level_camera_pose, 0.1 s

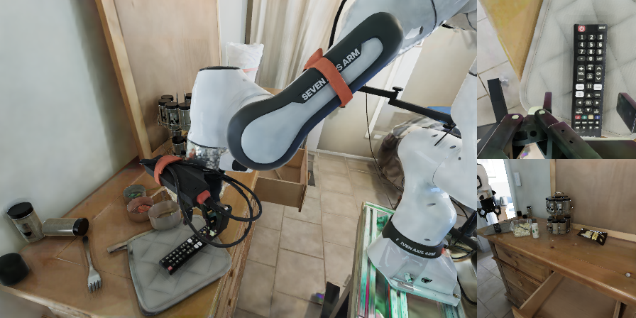R -71 415 354, -14 98 -16, -77 0 64, 68. Camera 505, 3 53 85, 100 -5 0
R482604339486598484423500564068

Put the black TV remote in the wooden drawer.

R479604339487598484424500565068
